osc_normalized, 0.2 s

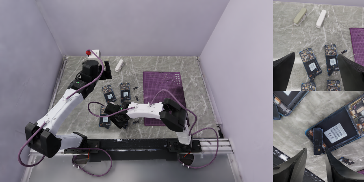R 137 79 34, 19 24 -95, 77 -63 -1, 37. L 367 182 277, 91 -11 -40, -6 -99 13, 86. Camera -181 10 954, 52 -3 -85, -1 -100 3

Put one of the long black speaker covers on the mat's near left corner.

[0.000, 0.001, -0.014, 0.001, -0.007, 0.001, 0.17, 0.000, 0.000, 0.000, 0.000, 0.000, 0.000, -1.00]
